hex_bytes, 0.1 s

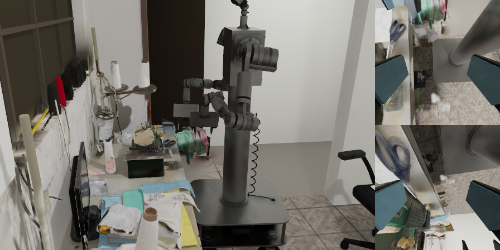R -14 724 1925, -4 93 -37, 99 -1 -14, 82. L 88 667 1732, 0 82 58, 100 0 0, 82. Base. Camera 841, 0 34 94, 100 0 0

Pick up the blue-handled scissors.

8008008008008008000008008008008008008000008407F17FC
